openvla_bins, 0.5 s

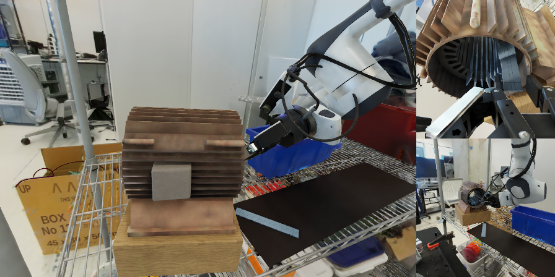R 67 39 427, -85 44 -28, -13 34 93, 36. Camera 365, 7 -91 -42

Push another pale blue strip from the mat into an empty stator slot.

143 135 126 128 128 128 102
